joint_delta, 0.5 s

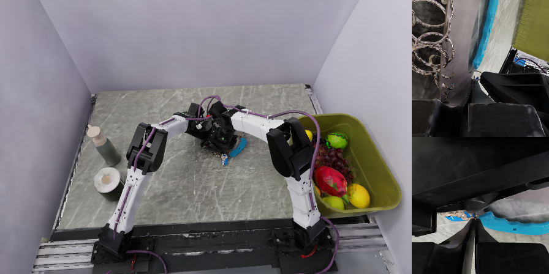R joints 31 124 94 -49 -6 -25, 358 -83 34, 10 17 -98, 84 -54 -1, 2. L joints -28 149 113 -32 59 -26, 376 -64 24, -23 -85 -48, -10 -47 88, 2. Camera -141 19 881, 57 -2 -82, -6 -100 -2

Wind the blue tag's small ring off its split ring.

R499500504502494500498 L504496485505507479498
